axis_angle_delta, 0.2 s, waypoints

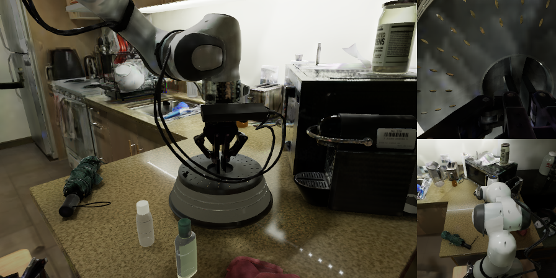R 539 -45 104, -1 0 -100, -85 52 1, 10. Camera 101 -495 409, 62 70 -34, 74 -67 -2

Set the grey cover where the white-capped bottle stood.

position: -2.3 4.7 1.7; rotation: -0.32 -0.27 -0.91 1.1; gripper: 0.0
